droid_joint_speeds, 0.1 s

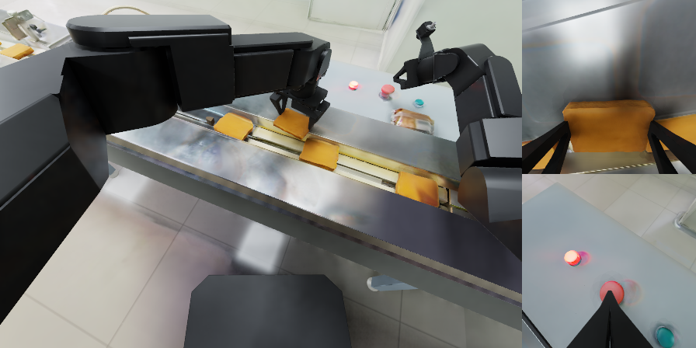R joints -46 25 3 -48 -23 31 53, 768 -371 72, 67 19 -71, 28 -96 1, 0. L joints 74 1 -94 60 83 27 -78, 622 -68 56, 0 0 -100, -58 -81 0, 83. Torso joints 100. Base. Camera 220 26 458, 51 0 -86, 0 -100 0

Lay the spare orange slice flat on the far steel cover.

[0.00, 0.00, 0.00, 0.00, 0.00, 0.00, 0.00, 1.00, 0.01, 0.00, 0.00, 0.00, 0.00, 0.00, 0.00, 0.00, 0.000, 0.000, 0.000, 0.00]
